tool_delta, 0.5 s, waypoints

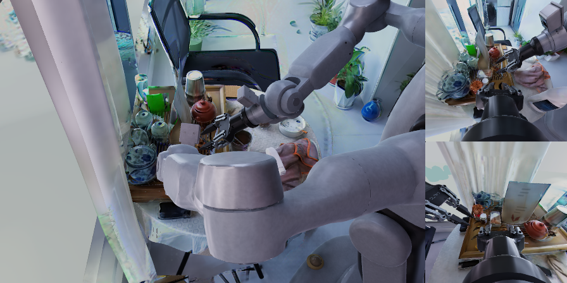R -30 850 783, -74 67 11, 7 -9 99, 57. L -38 822 680, 9 74 67, 99 0 -13, 31. Camera 974, 0 74 68, 100 0 0

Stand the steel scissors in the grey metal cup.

R473552419500500501499 L502507513499509501499
